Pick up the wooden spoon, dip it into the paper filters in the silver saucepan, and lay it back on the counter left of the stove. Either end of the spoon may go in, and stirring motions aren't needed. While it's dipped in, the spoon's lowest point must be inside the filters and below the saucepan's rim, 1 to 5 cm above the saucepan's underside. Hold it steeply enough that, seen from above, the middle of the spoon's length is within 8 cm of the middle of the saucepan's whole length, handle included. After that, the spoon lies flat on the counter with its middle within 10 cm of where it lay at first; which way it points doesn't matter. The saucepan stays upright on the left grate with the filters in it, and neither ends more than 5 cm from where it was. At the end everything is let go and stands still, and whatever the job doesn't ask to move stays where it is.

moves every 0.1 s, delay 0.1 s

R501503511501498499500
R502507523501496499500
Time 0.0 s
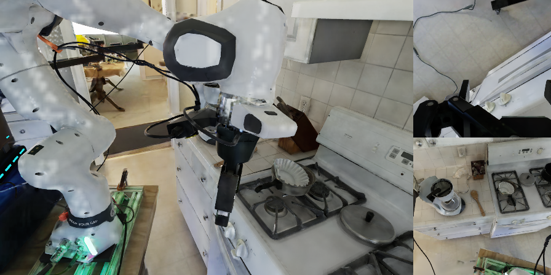C528 R512579324489597480521522595087e407491372

R504511536502494498500
R505513546503492497500
R505513550503492496500
R502509539502494495500
R501508538502495495494
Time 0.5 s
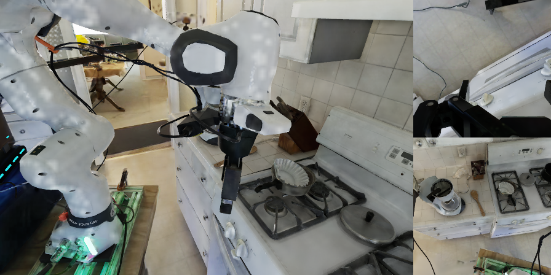C528 R514584338491598481511520597087e406491372

R501509540503494495494
R502511546503494495500
R501509537502495495500
R501509539502495495500
R501509540503495495500
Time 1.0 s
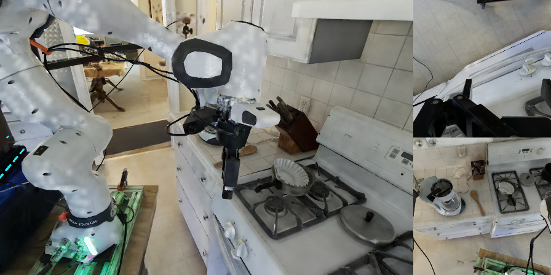C528 R516588351495598483504517598081e404491372

R502511546503494495500
R501508537502495495500
R501509538502495495495
R501509540503495495495
R502511545504494495500
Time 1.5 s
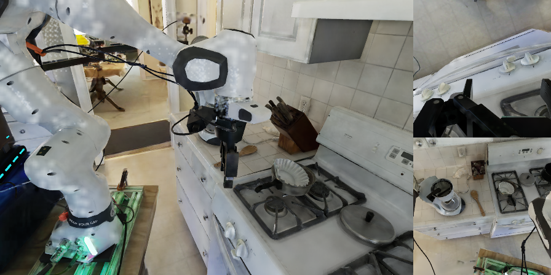C528 R517593367499599486495514599076e403492372

R501508536503495496500
R502509537503495496500
R503510539503495496500
R504512545503494495500
R503511537503496496500
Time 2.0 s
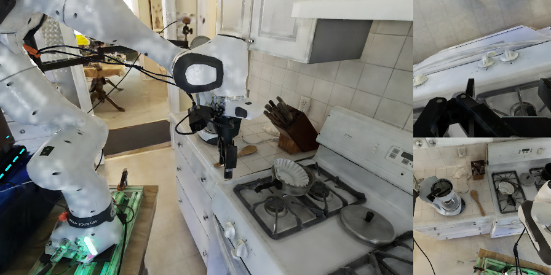C528 R518596380504599489487511599076e403492372

R504512538503495497500
R505513540503495497500
R506514546503494497500
R505512538503495497500
R505513539503495497493
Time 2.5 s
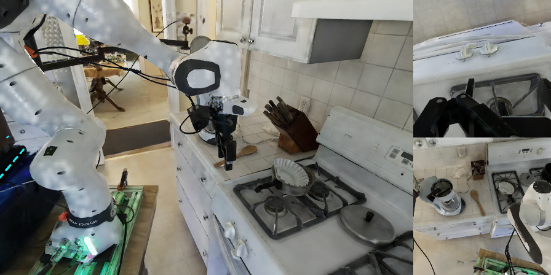C528 R519600394507599492479509597076e406491372

R505513540503495497493
R506514546504494497495
R504512538503496498500
R505512539503495498500
R507512541504495498500
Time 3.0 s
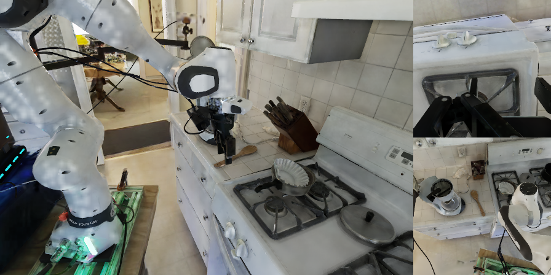C528 R519604407511599495471508595069e411490373

R508512547504494497500
R508510540504496498500
R508510541503495498496
R509511544504495498500
R510513549504494498500
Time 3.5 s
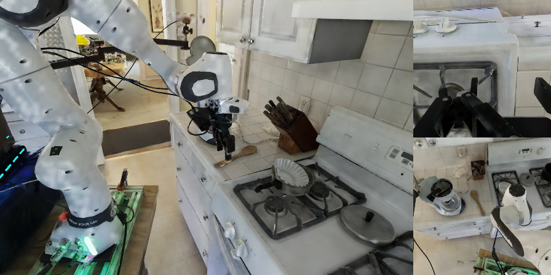C528 R521609421514599499463506593065e417490375

R508511541503496498500
R509513541503495498500
R510514542503494498500
R511516547503493497500
R510513538503495498500
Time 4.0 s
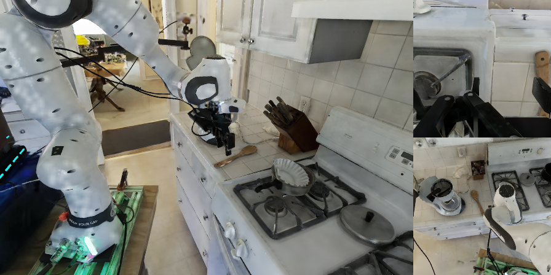C528 R522613436516599504455503589065e425490378

R510515539503495498496
R511517540503494498500
R512519545503493497500
R510516538502495498500
R511520538502494498500
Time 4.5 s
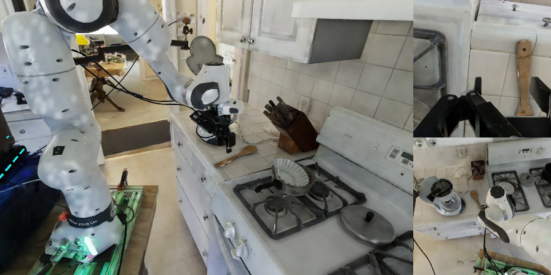C528 R524620450518598509447502585060e437493382

R512522539503494497500
R513525541503493497500
R511522535503495498500
R511523530503496498500
R511521523502497498500
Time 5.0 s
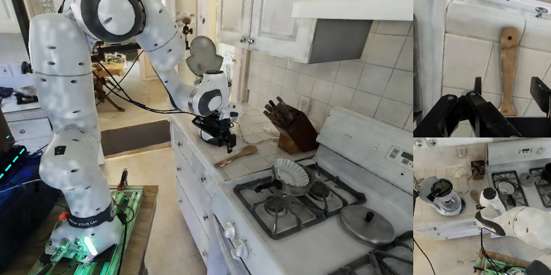C528 R526628461519597513441501581060e447496386

R511520519502497498500
R510518516502498498500
R510514513502498498500
R509511511
R508509510
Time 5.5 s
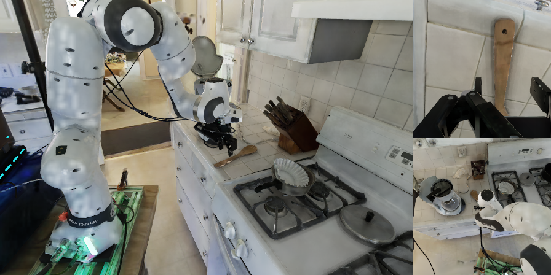C528 R527635465519597515438500578060e454500389

R508508509501499499500
R508508509
R508508509501499498500
R507506508
R506504506
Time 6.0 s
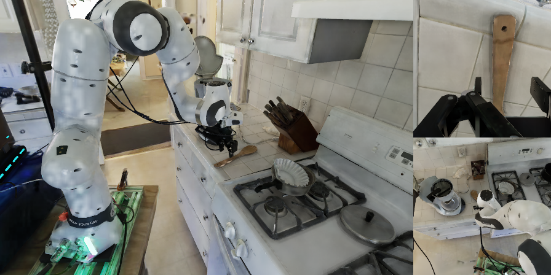C528 R528638467519597516437500577060e457502390

R505501505
R506499504
R506498503
R505499503
R504500503
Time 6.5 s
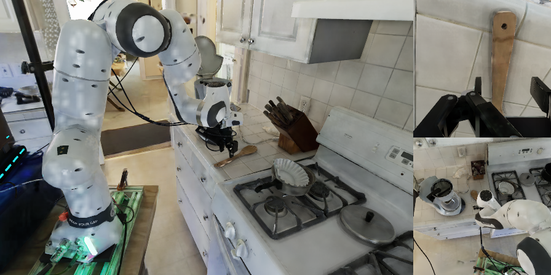C528 R529638467520597516437500577060e458502391

R502500502
hold
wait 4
R501503500
R502506500
R502507501
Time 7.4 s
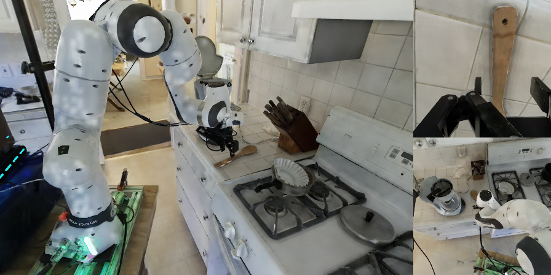C528 R529638468521596516437501578060e458503391

R502509502
R503509502
R503508502
R503508502
R503509502
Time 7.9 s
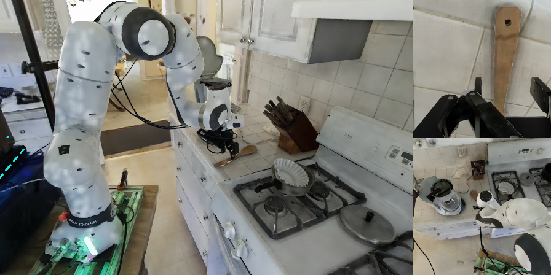C528 R530641468521596516437500578060e460504392

R502508502
R502509502
R502509502
R501508501
R501509501
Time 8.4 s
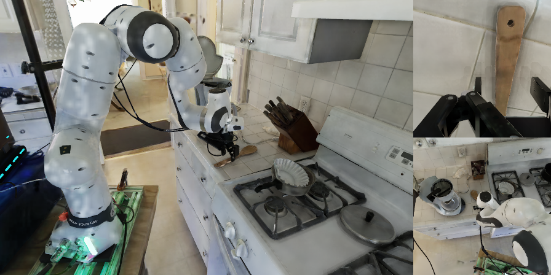C528 R531644468521596516437500578060e462506394

R501509501
R501508501
R501508501
R501507501
R501507501
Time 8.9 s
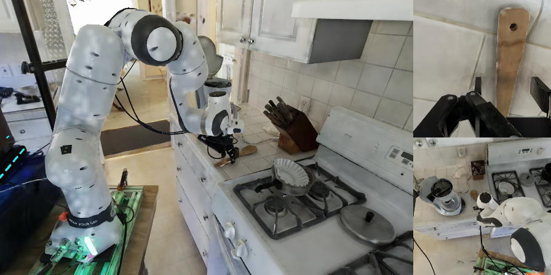C528 R531647468521597516437500578060e464507395

R500507501
R500507501
R500508500
R500510500
R500500500
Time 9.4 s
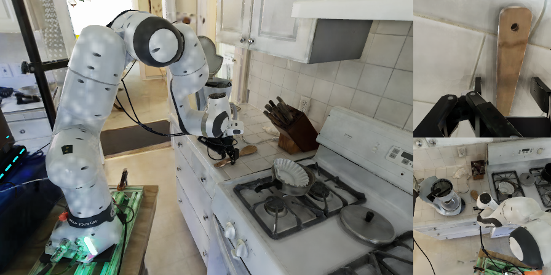C528 R531648469522596517437501578060e465508396

R500500500500500500500
hold
hold
R500499500500500500478
R500497500500500500478
R499498499500500500460
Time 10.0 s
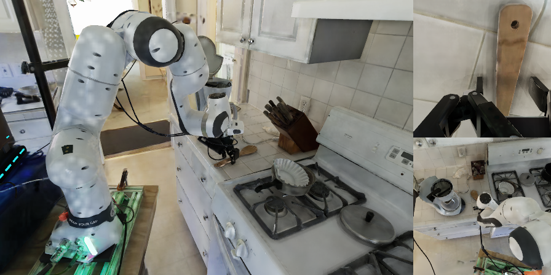C528 R532648470522596518437500578047e465508396

R498500497499500501460
R497501495499500501464
R496502495498500501474
R496502494498500501478
R496502494498500501478
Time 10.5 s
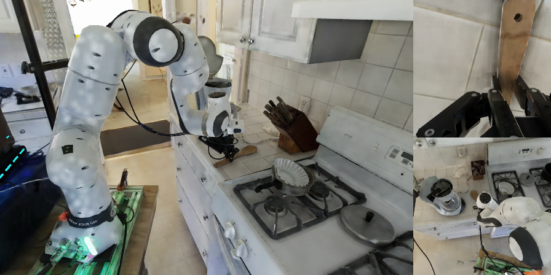C528 R532647470522596518437500578022e463507394

R496502494498500501478
R496502494
R496502494
R496502494
R496502494
R495490493
R495478492498500502490
R497458481497500503490
R500439472498500503490
R504438462
R504445455498499501490
R503456452
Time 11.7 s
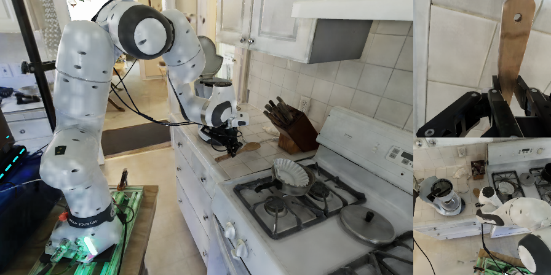C528 R535633462519597515438500579022e458502388

R499470463
R500473465499498500490
R501474465499498501490
R504471461
R504473469
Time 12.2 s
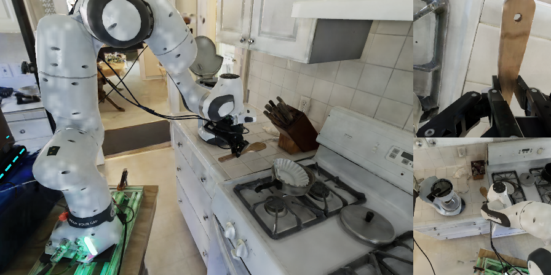C528 R537626447516598513438500579022e449496383

R504472467499498500490
R503471466
R504470463499498501490
R504473468
R504475471
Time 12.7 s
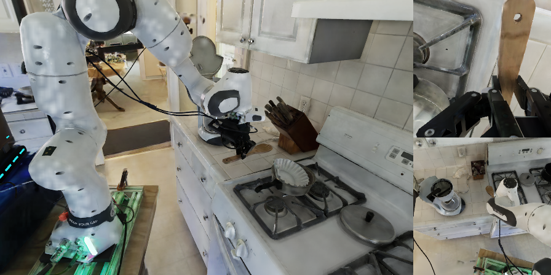C528 R540619434514598511438500578022e443494380

R503477476
R502480479
R502481481500499499490
R502482484
R501484488
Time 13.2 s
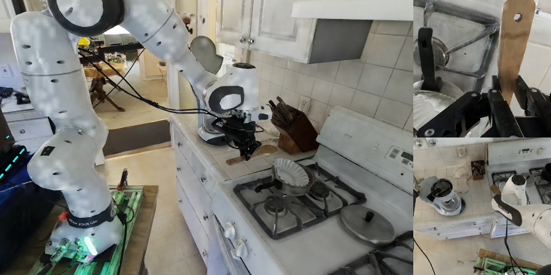C528 R542615426514599509438501578022e439493378

R501484490
R501485491
R501485491501498500490
R501485491
R502486493
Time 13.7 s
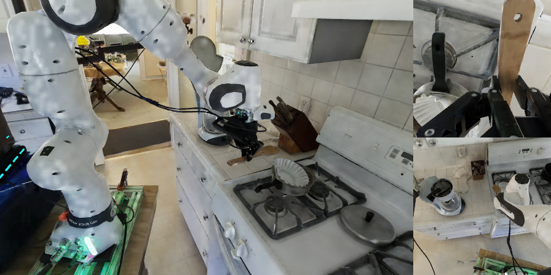C528 R542613422513599509438501578022e438492378

R502487497
R502488500
R502489501
R502489501
R502489501
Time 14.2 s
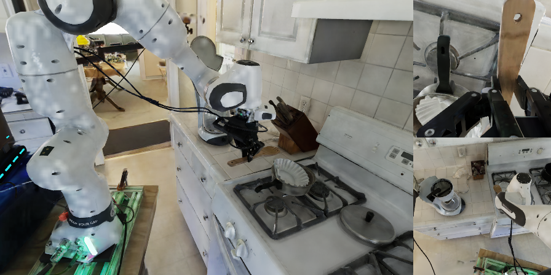C528 R542613421513599509437501578022e437492378

R502490501
R501492501
R501496501
hold
hold
